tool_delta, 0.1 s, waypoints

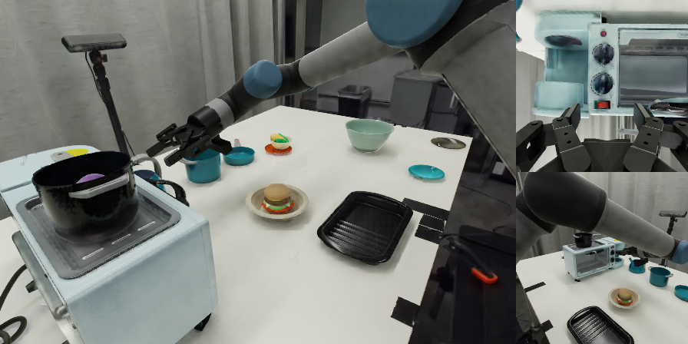R -217 259 586, -64 27 -72, 75 2 -66, 62. Camera 442, -1 46 89, 100 3 0

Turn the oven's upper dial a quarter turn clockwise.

R513495500502497504501
